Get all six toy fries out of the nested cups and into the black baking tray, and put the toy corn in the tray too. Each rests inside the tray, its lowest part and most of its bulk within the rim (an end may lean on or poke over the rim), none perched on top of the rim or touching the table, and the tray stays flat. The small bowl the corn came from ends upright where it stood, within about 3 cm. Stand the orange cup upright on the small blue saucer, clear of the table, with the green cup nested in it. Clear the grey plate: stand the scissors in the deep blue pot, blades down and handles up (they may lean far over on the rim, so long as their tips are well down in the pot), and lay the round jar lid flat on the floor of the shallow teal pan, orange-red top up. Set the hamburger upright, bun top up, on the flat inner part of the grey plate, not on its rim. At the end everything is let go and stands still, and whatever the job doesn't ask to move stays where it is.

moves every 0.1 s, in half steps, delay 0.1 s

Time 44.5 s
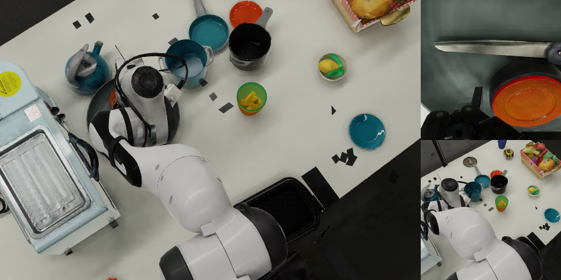C577 R442816353468593519448499415080e509704247

R502498499499500498460
R502498499499500498460
R502498499499500498460
R502476499499500498460
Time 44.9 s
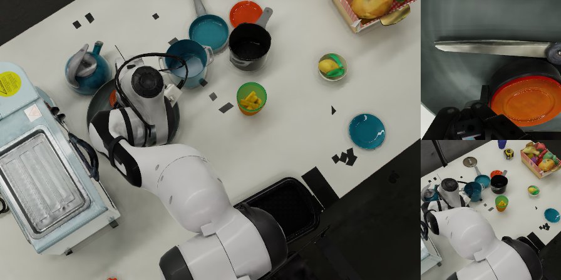C577 R442816353468593519448499415072e509703247

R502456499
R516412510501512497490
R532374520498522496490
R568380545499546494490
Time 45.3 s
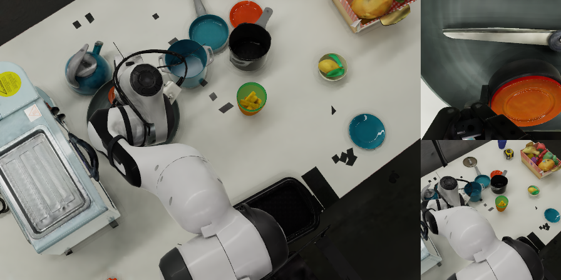C577 R442811355468592521446501416070e509701246

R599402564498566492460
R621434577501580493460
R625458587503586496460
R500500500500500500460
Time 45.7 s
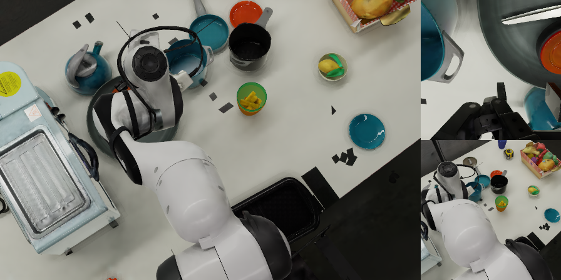C577 R456795367479592532423504436040e509695243

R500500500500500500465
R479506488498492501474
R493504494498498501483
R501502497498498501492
